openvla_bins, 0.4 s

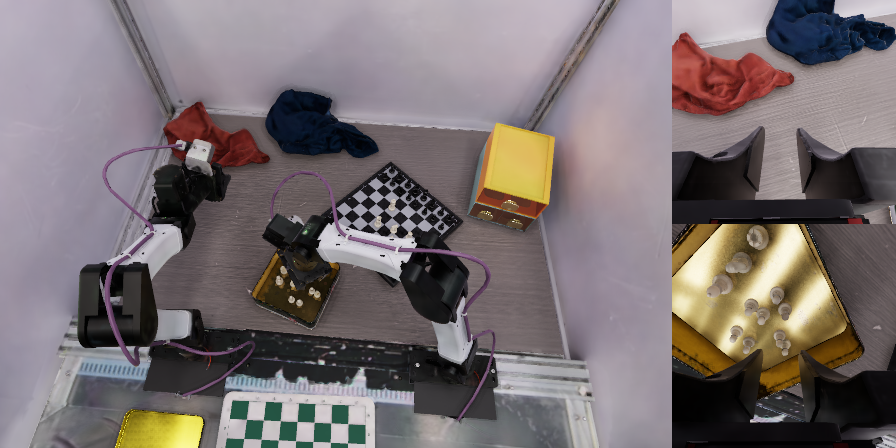R -64 136 988, -14 30 94, 85 -45 26, 40. L -291 -125 1022, 30 -66 69, 95 28 -14, 35. Camera 991, 1 -49 -87

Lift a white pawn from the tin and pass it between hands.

127 130 131 128 128 128 118 129 129 129 127 128 128 102
